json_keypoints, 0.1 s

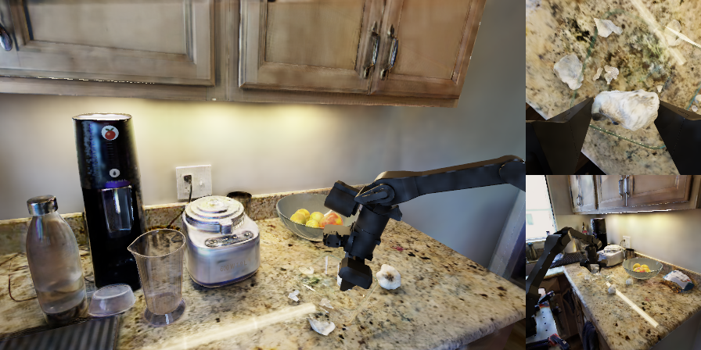R 417 313 89, 13 16 -98, 75 -66 -1, 59. Camera 20 698 502, 88 -36 -31, -36 -93 5
{"arm": {"points": [401.2, 293.5, 206.3, 387.2, 338.9, 89.2, 446.7, 286.4, 88.6]}}

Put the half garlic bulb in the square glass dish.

{"arm": {"points": [402.0, 292.5, 204.9, 389.7, 335.9, 87.8, 445.0, 287.1, 87.1]}}
